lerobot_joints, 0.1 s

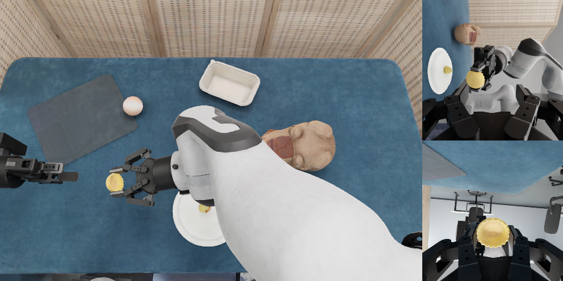R joints 52 7 -13 -145 107 118 -20, 295 203 191, -16 93 -31, -98 -20 -7, 42. L joints 31 17 19 -138 -48 68 30, 300 312 227, 6 -100 0, 0 0 100, 68. Camera 162 -20 872, 35 2 -94, 7 -100 1
{"right_j1.pos": 51.7, "right_j2.pos": 7.1, "right_j3.pos": -13.0, "right_j4.pos": -145.1, "right_j5.pos": 107.5, "right_j6.pos": 118.3, "right_j7.pos": -20.5, "right_grip.pos": 49, "left_j1.pos": 31.4, "left_j2.pos": 17.0, "left_j3.pos": 19.3, "left_j4.pos": -138.0, "left_j5.pos": -47.9, "left_j6.pos": 68.0, "left_j7.pos": 29.8, "left_grip.pos": 80}

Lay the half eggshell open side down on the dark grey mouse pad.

{"right_j1.pos": 48.8, "right_j2.pos": 11.2, "right_j3.pos": -13.2, "right_j4.pos": -146.6, "right_j5.pos": 117.4, "right_j6.pos": 102.8, "right_j7.pos": -26.0, "right_grip.pos": 2, "left_j1.pos": 31.4, "left_j2.pos": 17.0, "left_j3.pos": 19.3, "left_j4.pos": -138.0, "left_j5.pos": -47.9, "left_j6.pos": 68.0, "left_j7.pos": 29.8, "left_grip.pos": 80}
